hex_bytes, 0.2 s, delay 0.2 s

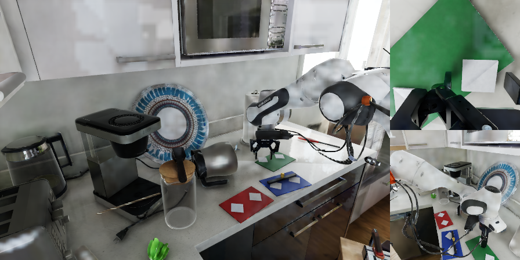R 328 559 964, 1 100 -1, -99 1 11, 69. Camera 576, -1 38 92, 100 3 0

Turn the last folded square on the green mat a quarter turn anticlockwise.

800800800800800800380
